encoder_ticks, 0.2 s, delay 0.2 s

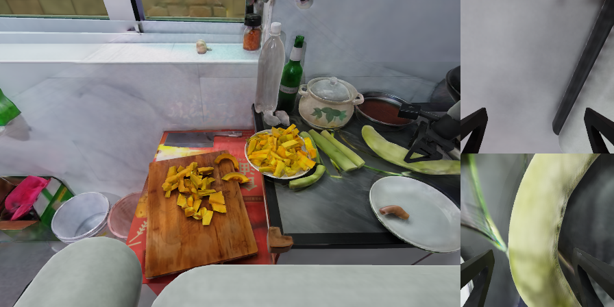R joints -16 68 -5 -97 -1 35 -77, 513 -445 57, 15 22 -96, 80 -60 -1, 70. L joints 38 46 -4 -76 43 28 -1, 61 380 -385, 0 0 -100, 25 -97 0, 89. Torso joints 515. Base. Camera 64 61 508, 70 0 -71, 0 -100 0
1861,2822,1988,942,2038,2448,1172,70,2482,2567,2007,1184,2535,2363,2035,89,515,0,0,2048

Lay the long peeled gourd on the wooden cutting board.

1859,2816,1976,957,2041,2438,1185,71,2482,2567,2007,1184,2535,2363,2035,89,515,0,0,2048
